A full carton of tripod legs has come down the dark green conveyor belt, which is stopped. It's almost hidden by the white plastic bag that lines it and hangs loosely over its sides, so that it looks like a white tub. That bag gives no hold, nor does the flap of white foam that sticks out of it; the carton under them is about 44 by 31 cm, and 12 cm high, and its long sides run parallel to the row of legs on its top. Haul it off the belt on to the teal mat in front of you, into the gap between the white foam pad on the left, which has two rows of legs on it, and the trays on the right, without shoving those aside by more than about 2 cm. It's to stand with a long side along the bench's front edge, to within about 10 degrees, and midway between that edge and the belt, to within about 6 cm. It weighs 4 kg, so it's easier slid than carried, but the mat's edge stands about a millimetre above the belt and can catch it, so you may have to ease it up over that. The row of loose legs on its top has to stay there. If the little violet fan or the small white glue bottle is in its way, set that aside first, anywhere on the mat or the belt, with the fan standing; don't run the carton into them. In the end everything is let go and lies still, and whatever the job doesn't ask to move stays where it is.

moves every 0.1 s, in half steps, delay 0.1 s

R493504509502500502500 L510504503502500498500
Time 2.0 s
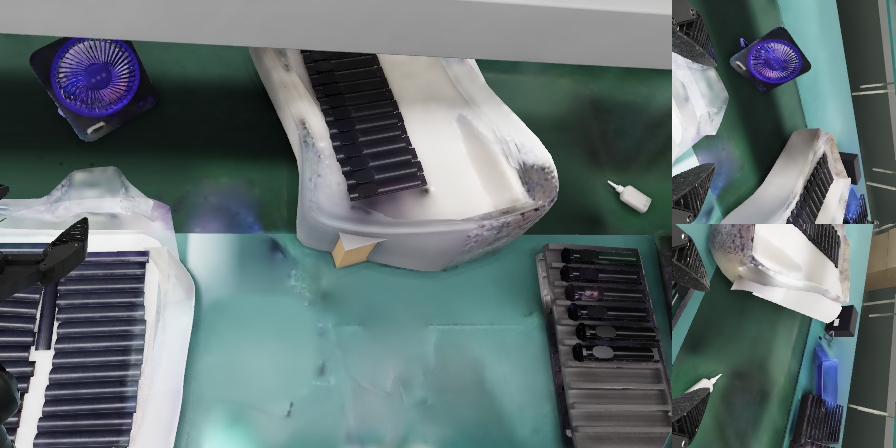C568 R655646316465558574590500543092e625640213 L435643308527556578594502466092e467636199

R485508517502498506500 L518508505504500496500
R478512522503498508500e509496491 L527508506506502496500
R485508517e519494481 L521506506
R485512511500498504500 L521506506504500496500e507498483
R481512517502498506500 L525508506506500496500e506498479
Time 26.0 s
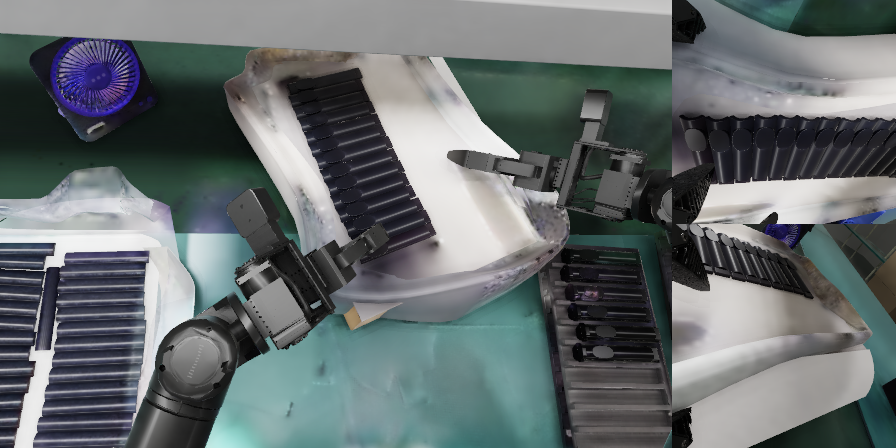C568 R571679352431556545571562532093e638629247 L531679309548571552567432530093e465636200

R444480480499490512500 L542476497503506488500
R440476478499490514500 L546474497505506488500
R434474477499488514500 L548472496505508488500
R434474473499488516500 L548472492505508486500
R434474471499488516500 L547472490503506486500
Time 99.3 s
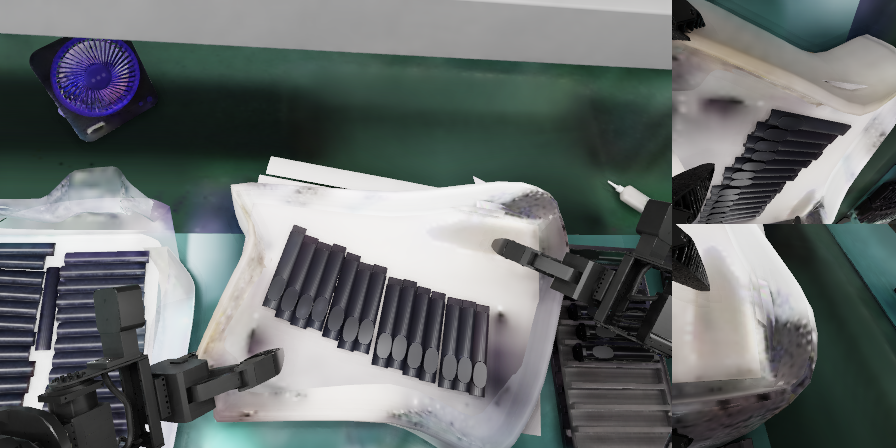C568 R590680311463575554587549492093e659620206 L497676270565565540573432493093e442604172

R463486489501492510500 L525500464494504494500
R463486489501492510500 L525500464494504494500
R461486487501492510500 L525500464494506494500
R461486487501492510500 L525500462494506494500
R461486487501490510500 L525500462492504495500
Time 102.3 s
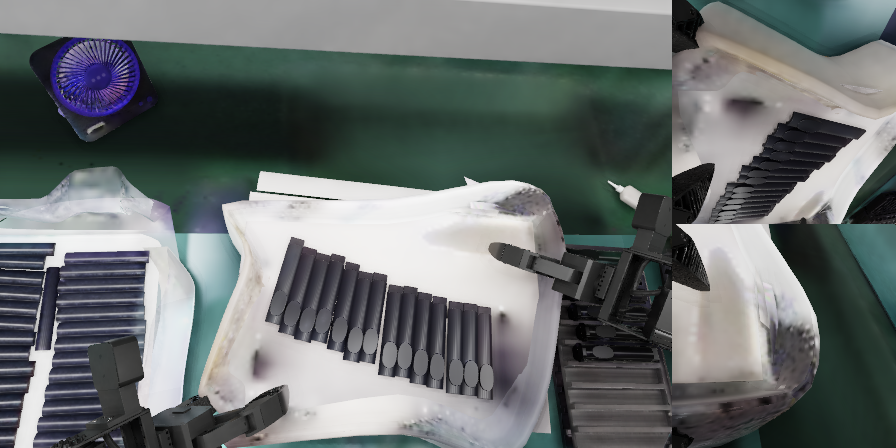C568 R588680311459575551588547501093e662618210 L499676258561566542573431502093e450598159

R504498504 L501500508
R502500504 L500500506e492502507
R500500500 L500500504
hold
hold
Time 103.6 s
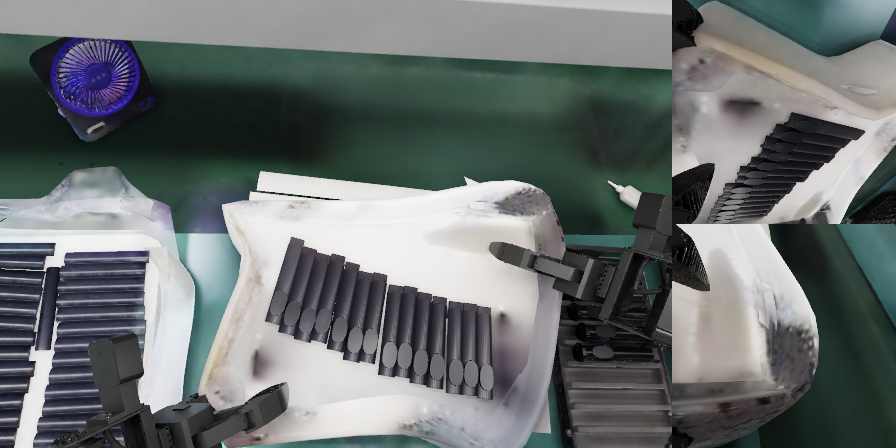C568 R588679311458575551588548501093e662618210 L499676258562566542573431502093e450599160

R478492496499498508500 L522492496500506494500
R473492492499498508500 L526490496502506494500
R469490490499496510500 L530486498501506492500
R465490487499496510500 L532484498501506492500
R461490485499496512500 L536480499503506490500
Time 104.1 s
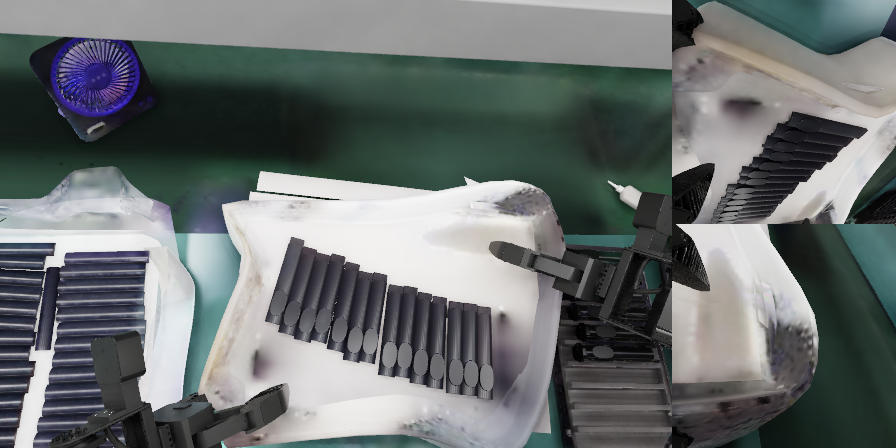C568 R588679311458575551588548501093e662618210 L499676258562567541573432500093e449599161

R457490483499494512500 L540478499503506488500
R452488479497494514500 L542474501503506488500
R448488478497494514500 L546472501503506488500
R444488476497492516500 L550470502505508486500
R440488472497492516500 L554466502505508484500
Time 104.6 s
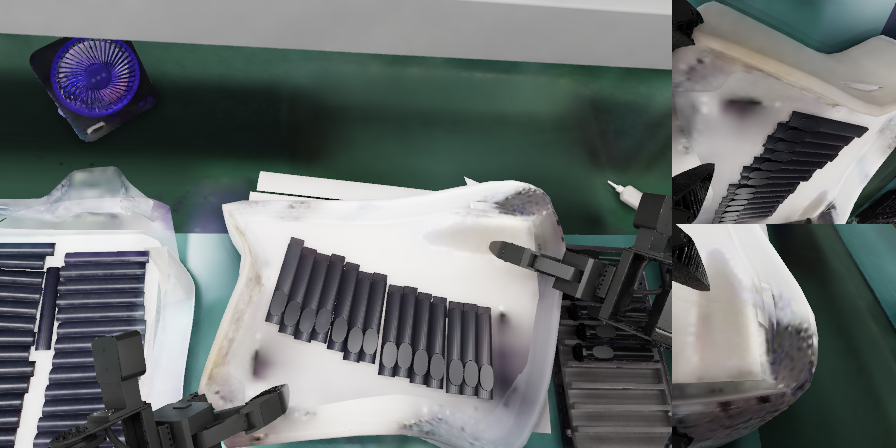C568 R588679311458575551588548500093e661619210 L499676258562567541573432499093e449599161

R436488471495492518500 L556464504505508484500
R431488469495490518500 L560462504505508484500
R427486465495490518500 L565458505507508481500
R423486464496490520500 L569456505507508481500
R421488462494488521500 L569454505505508482500
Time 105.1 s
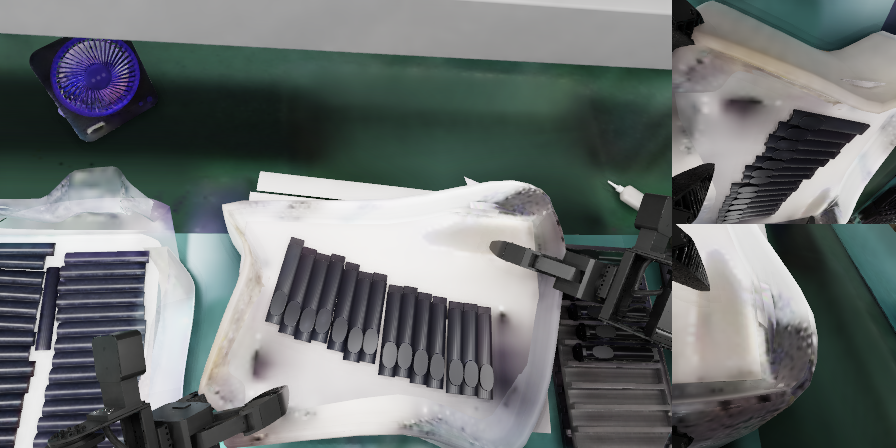C568 R588679311457574552587550500093e661619209 L499676257564565540572431497093e448599161

R500500500500500500500 L500500500500500500500
R500500500500500500500 L500500500500500500500
L511502513
L501504512
L498516522
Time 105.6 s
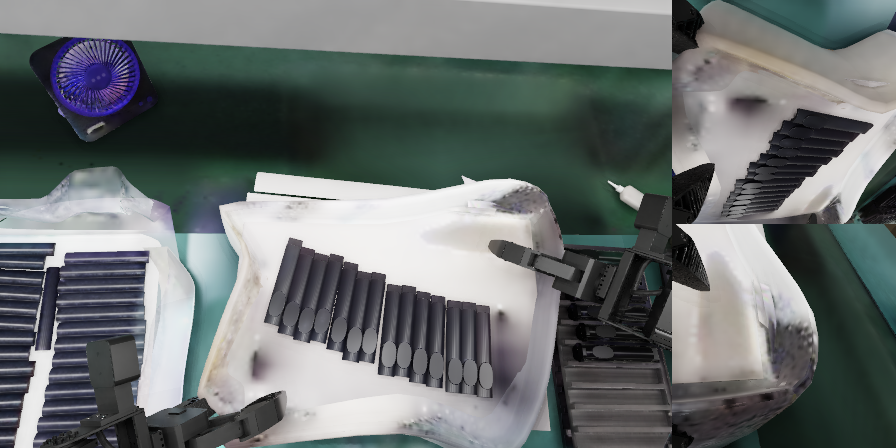C568 R587679311457574552586550500093e661619209 L499676256565566539572430499093e448598161

L495512518e493512515
L497506508
L496502504
L496502504
L494504504
R496500500 L494504504
R492498499 L498502504
R488498497 L502500502
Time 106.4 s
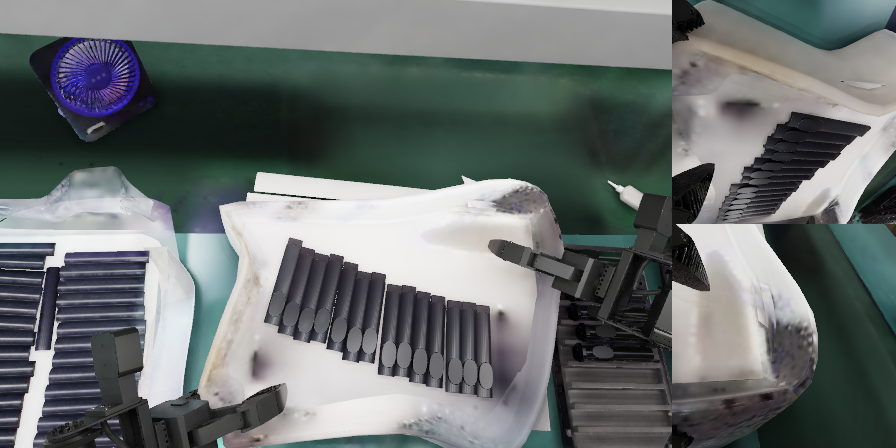C568 R587679312457574552587550500093e661619209 L499677258565565539572430498093e448600163

R480494496500498504500 L508498499500502500500
R473490494501496508500 L512494499500502496500
R473488494499496508500 L516494497
R471488494499496508500 L518492497
R471488492501496508500 L520492495502502494500
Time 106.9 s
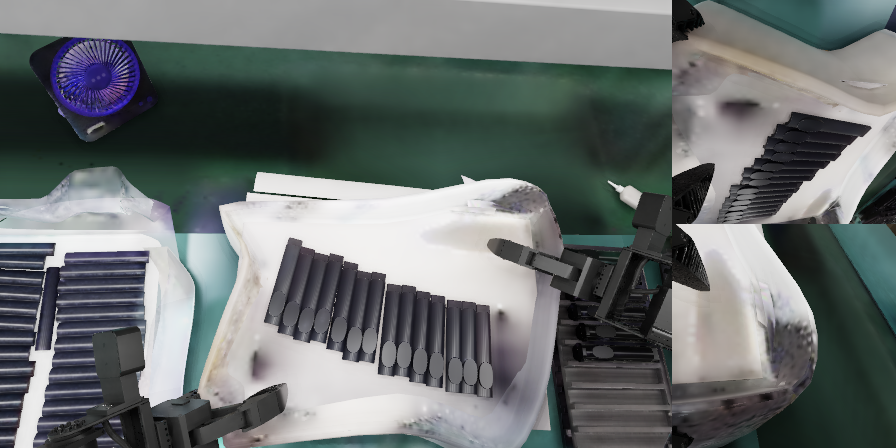C568 R587679312458574552587549499093e660619209 L499677258564566539572431498093e448600163

R469486490501494510500 L524490494502504494500
R469486490501494510500 L523490490500504494500
R467486488499494508500 L525490488498504494500
R467486486499494508500 L525490486498502494500
R467486486499492508500 L527490482498502494500
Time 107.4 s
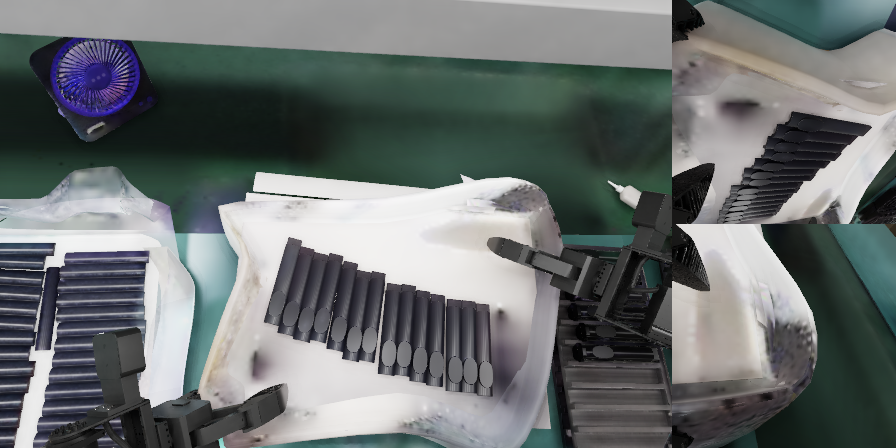C568 R587679312458574552587550500093e660620210 L499677258564566540572431498093e448600162

R465486485499492508500 L527490480498502494500
R467488484499492508500 L526490478498502494500
R465488485499492510500 L526490476497502492500
R465488483499492510500 L526490476497504492500
R465488483499492508500 L528492476496504494500
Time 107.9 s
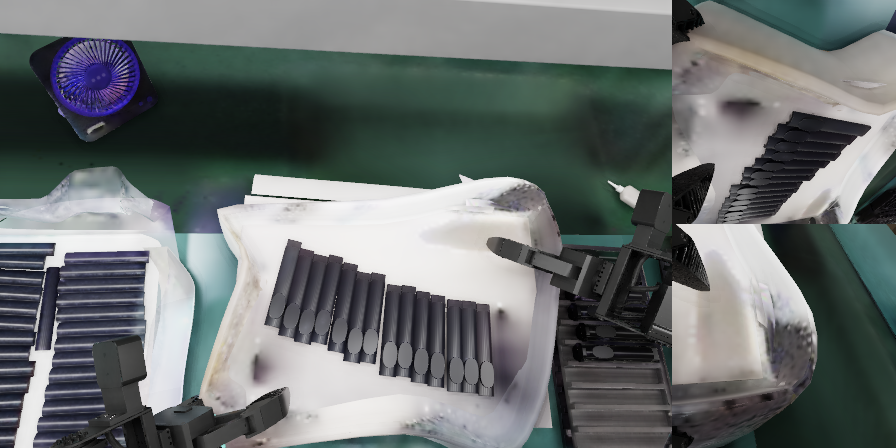C568 R587679312457574552587549501093e661620210 L500677257563566541573431499093e450599160

R464488481499490508500 L528492474496502494500
R462488481499490508500 L528492472495502492500
R462488481497490510500 L528492472495504492500
R462488481497490510500 L528494472496504494500
R460488479497492510500 L528494470496504494500
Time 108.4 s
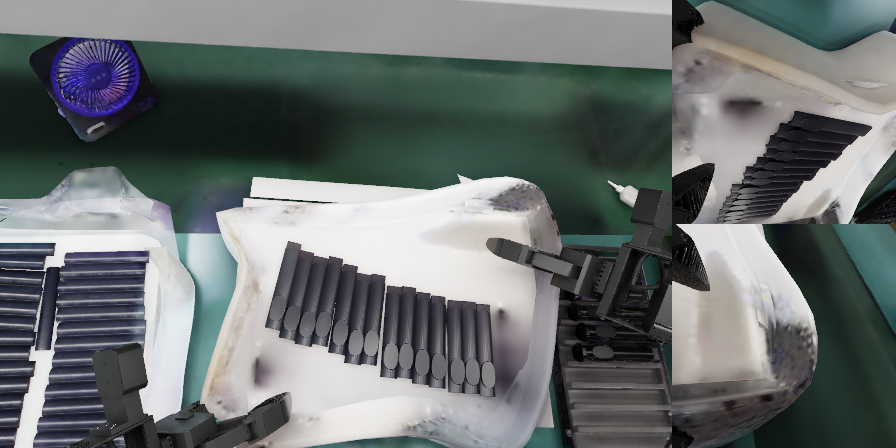C568 R587679312457575551587549502093e661619211 L500677255562566542573432501093e451597158

R460488479499492510500 L528494470496502494500
R460488479499490510500 L528494470493502492500
R460488477497490510500 L530494470493504492500
R458488477497490510500 L530494470493504492500
R458488477497490510500 L530496468493504492500
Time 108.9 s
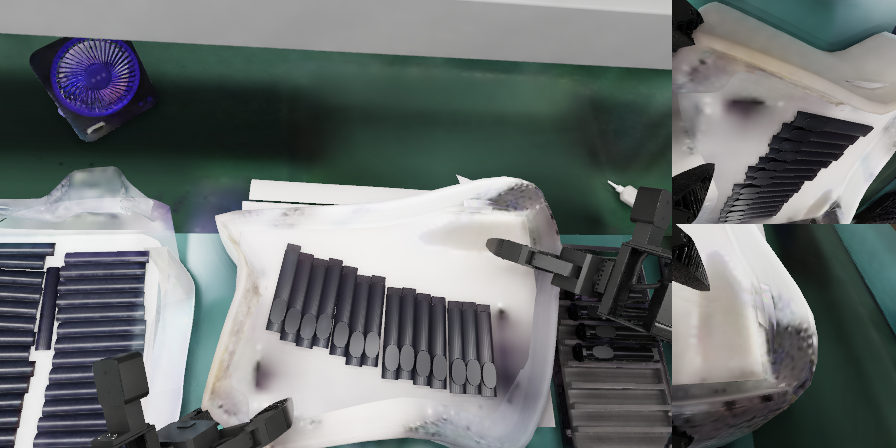C568 R586679312456575550587549504093e661619212 L501676254561567542573432502093e453596156

R458488475497490510500 L530496468495504492500
R458488475497490510500 L530496470495504492500
R458488475497490510500 L530496470493504492500
R458488475497490510500 L530496468493504492500
R458488475497490510500 L530496470493504492500
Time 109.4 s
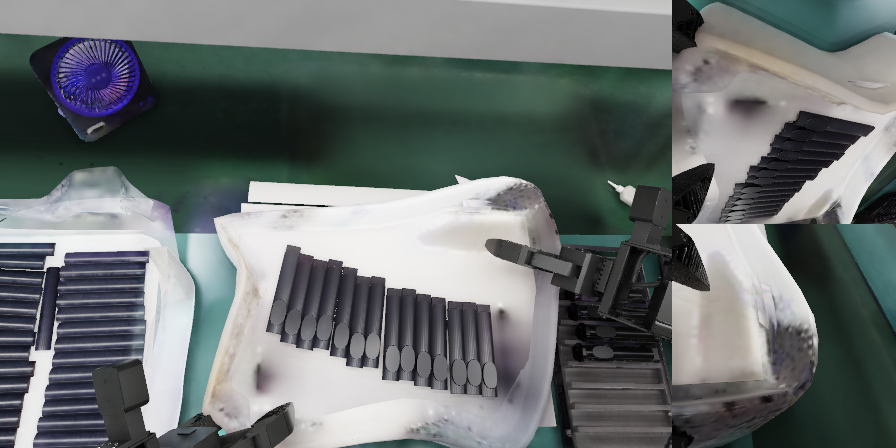C568 R586678312456575549587548505093e662619213 L501676252561567543573432503093e455595154

R458488473497490510500 L530496470493504492500
R456488473497490512500 L532496468493504492500
R456488473497490512500 L530496470493504492500
R460490475497492510500 L528496472494504494500
R462492475497492508500 L524498472494504494500
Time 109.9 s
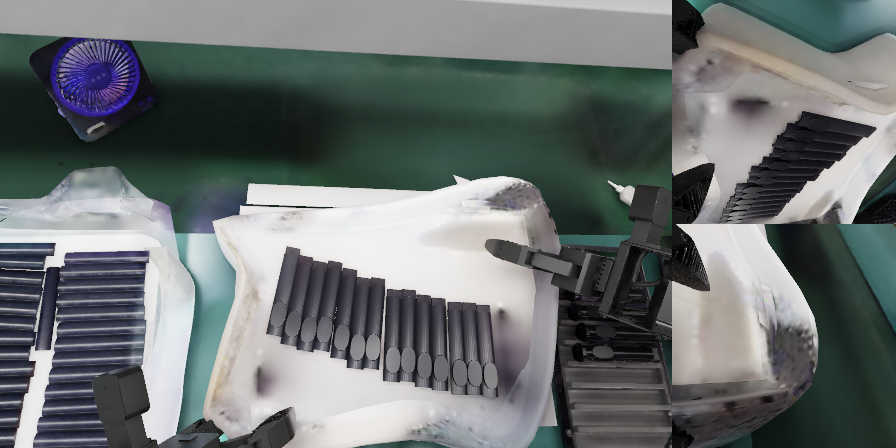C568 R586678312455575549587549506093e662619213 L501676251560567543573432504093e456594153

R466492476497492508500 L520500474494504494500
R468494476497492508500 L518500479496504494500
R472496478496494506500 L514502479496504496500
R472496478496494506500 L513502481494504496500
R472496478496494506500 L515502481494504496500
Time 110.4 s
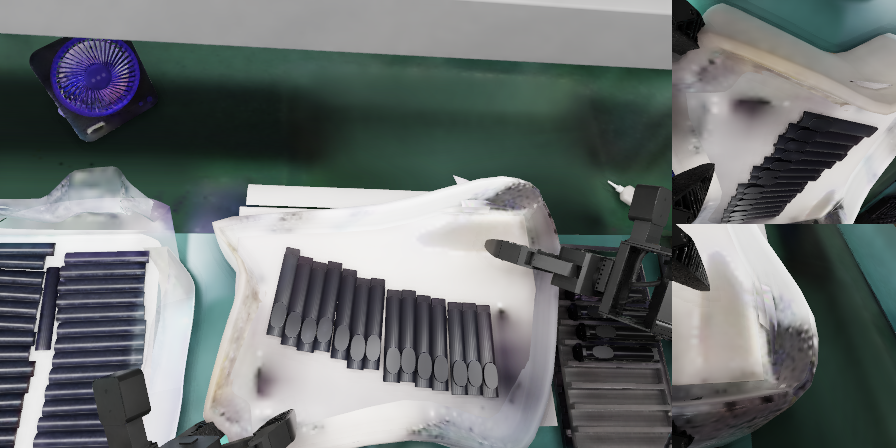C568 R586678312455575549587548506093e662618213 L501676250560568543573432504093e456593152

R472496478496494506500 L515502481496504496500e506502498
R472496478496494506500 L515502481496502496500
R472496478496494506500 L515502481496502496500
R472496478496494506500 L515502481496504496500
R472496478496494506500 L515502481494504496500
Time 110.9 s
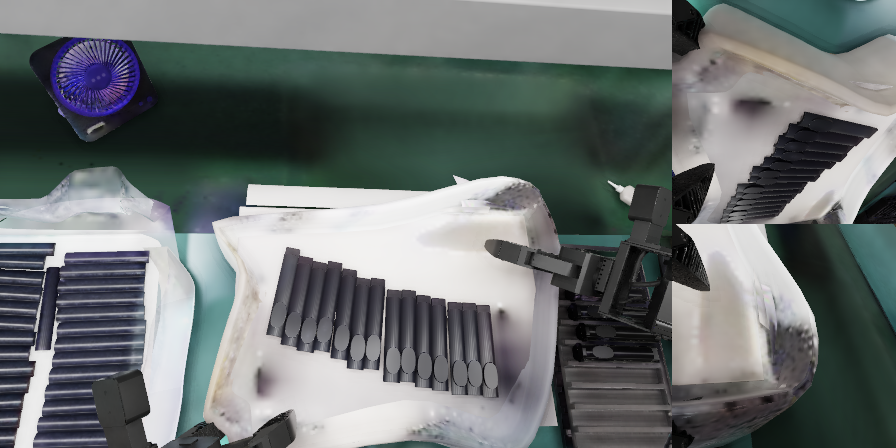C568 R586678312455575549587548506093e662618213 L501676250560567544573432505093e457594152

R472496478496494506500 L515502481494504496500
R472496478496494506500 L515502483496504496500
R472496478496494506500 L515502483496504496500
R472496478496494506500 L515502483496504496500
R472496478496494506500 L515502483496504496500
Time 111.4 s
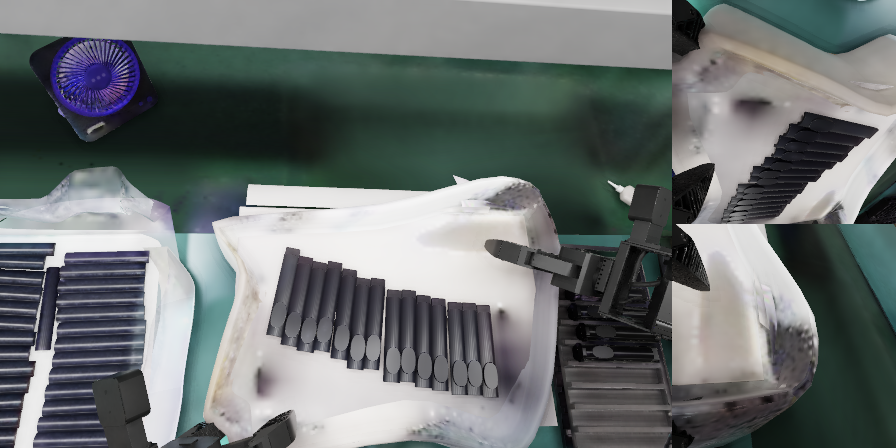C568 R586678312455575549587548506093e662618213 L501676250560568543573432505093e457594152

R472496478496494506500 L515502483496504496500
R472496478496494506500 L515502483496504496500
R481496483498496504500 L508504493498502498500
R489496491498498502500 L502506504500502500500
R496498496500500500500 L497508512502500502500
R496498498 L497506512
R502496498 L491500511
R506494500 L486498507
R514488499 L477492510
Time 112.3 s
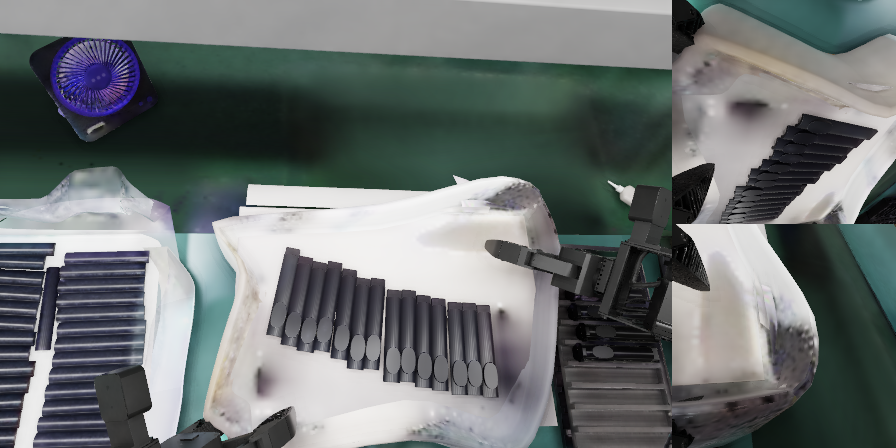C568 R586678312455575549587548506093e662618213 L501677251560567543573432504093e457595153

R524486500 L469490510
R524484500 L465488511
R520480499 L469484510
R518476499 L469484510
R516486499 L477492508
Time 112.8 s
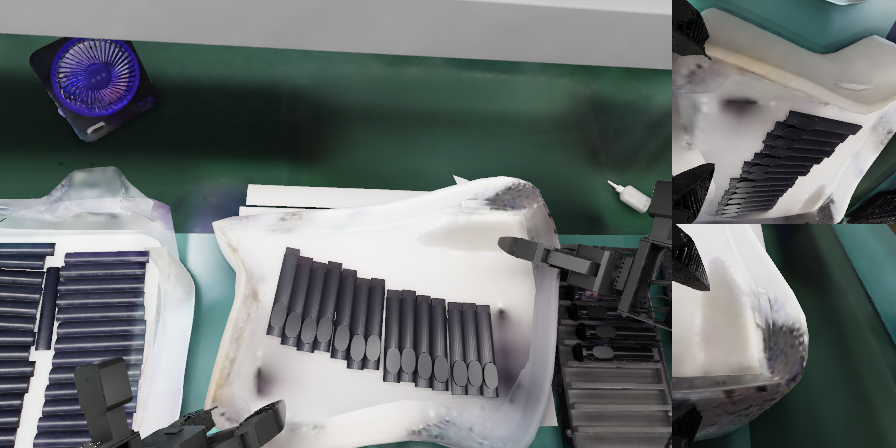C568 R589673311454574549587549506093e665615212 L498672253561566544572431504093e454594154

R516486499 L477490508
R516480497 L477484508
R520476501 L471482510
R520476501 L471482510
R514486499 L477492508
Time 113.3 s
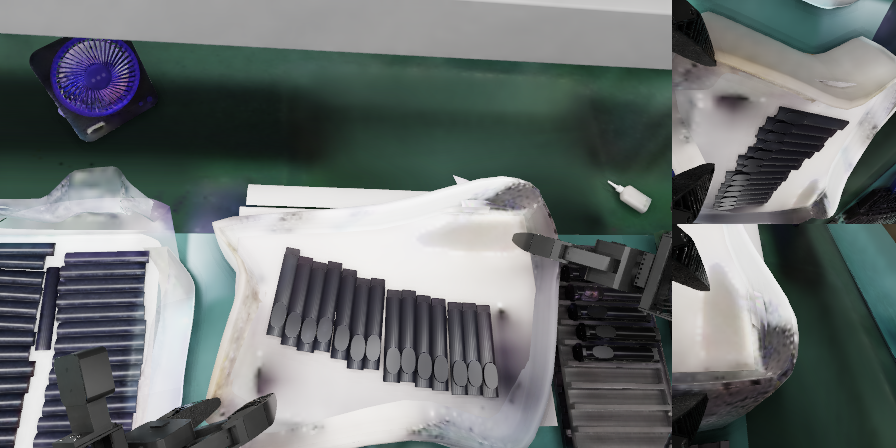C568 R592668311454574549587549506093e668612212 L495667255561566544572431504093e452593155

R514486499 L477492508
R516482497 L475486508
R520476501 L469482510
R518476501 L469482510
R514486501 L475492508
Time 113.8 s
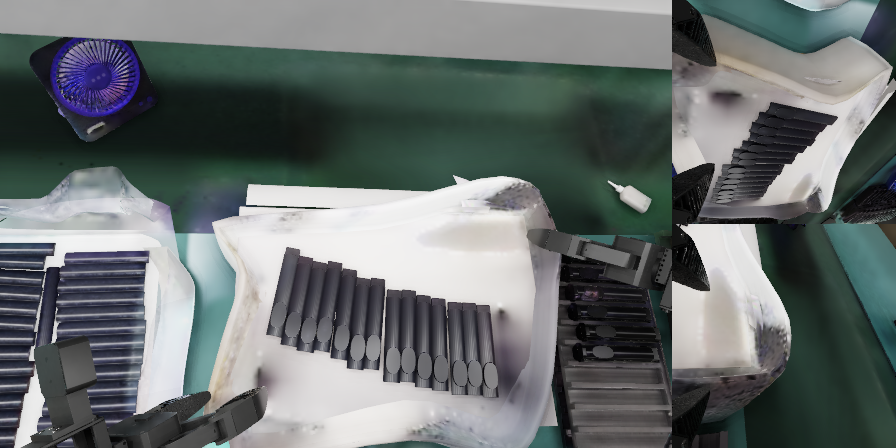C568 R595663311454574549587549506093e670608212 L492662257561566543572431504093e449591156

R514486499 L475492508
R514480497 L475486510
R518476499 L469484512
R514486499 L475492508
R508496499 L480502503
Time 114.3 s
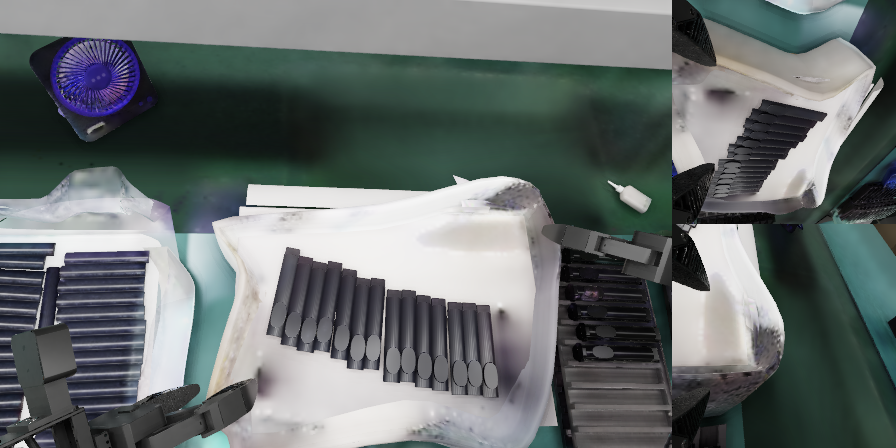C568 R598659311454574549587549506093e672606211 L489657258561566544572431504093e447589158

L486506501
L486506503
L486506503
L486506503
L490504503
L494502500
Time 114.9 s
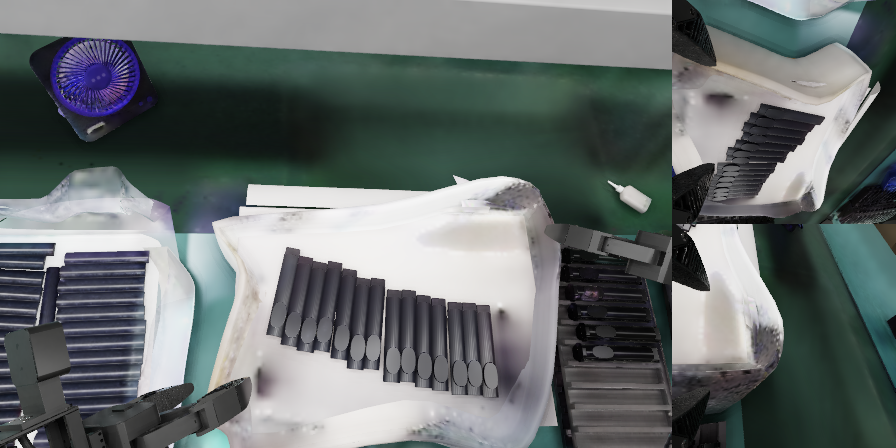C568 R598658311455575549587549506093e672605211 L488657259560567544573432504093e446588158

hold
hold
hold
hold
hold
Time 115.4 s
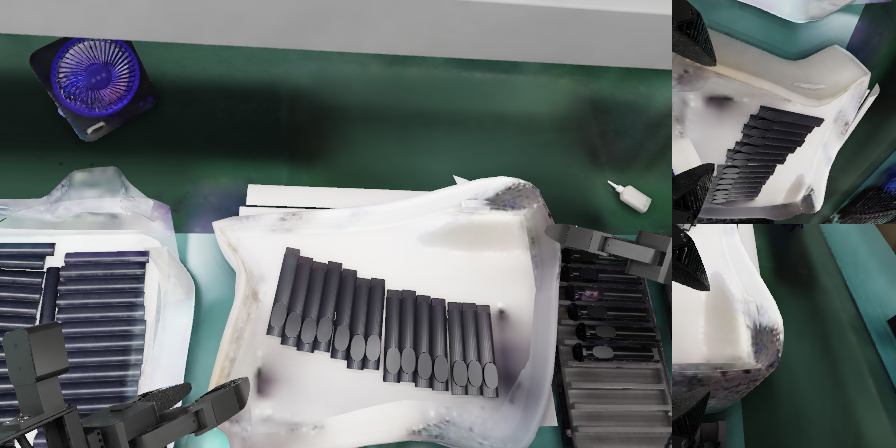C568 R599658311455575549587549506093e672605211 L487658259559568544574433504093e446588158

hold
hold
hold
hold
hold
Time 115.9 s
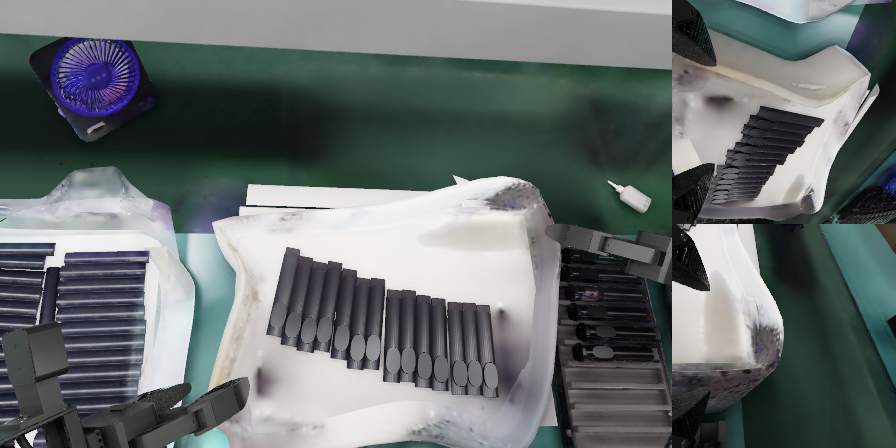C568 R599658311455575549587549506093e672605211 L487658259559568544574433504093e446588158

hold
hold
hold
hold
hold
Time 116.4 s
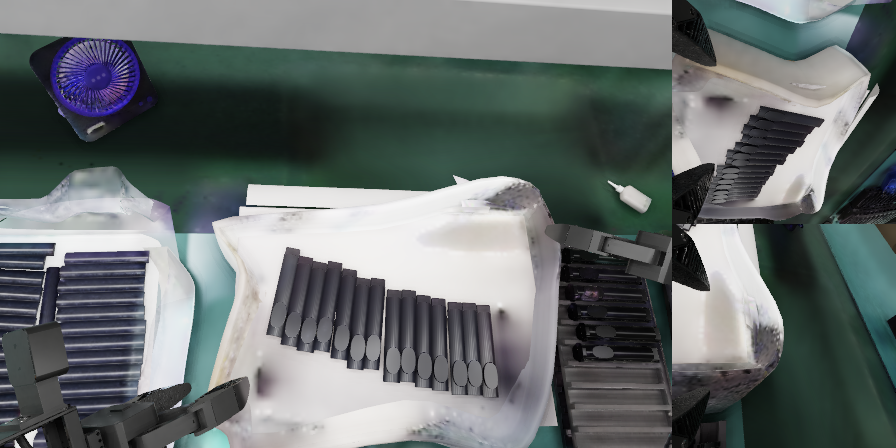C568 R599658311455575549587549506093e672605211 L487658259559568544574433504093e446588158

done
